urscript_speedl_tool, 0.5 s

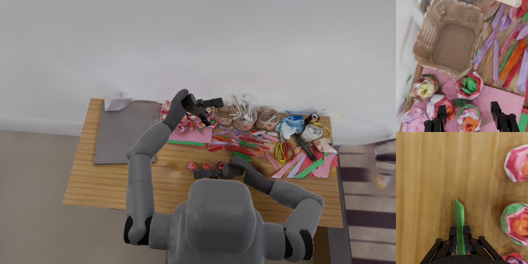R 75 1306 242, -34 94 -1, -4 0 100, 10. L 63 1230 563, 42 90 11, 24 0 -97, 61. Camera 1328, 1 93 37, 100 -1 0

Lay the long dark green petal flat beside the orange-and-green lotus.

speedl(in_tool([0.021, -0.001, 0.020, -0.01, 0.00, 0.02]), a=5) # right
rq_move(231) # right
speedl(in_tool([0.000, 0.000, 0.000, 0.00, 0.00, 0.00]), a=5) # left
rq_move(38) # left
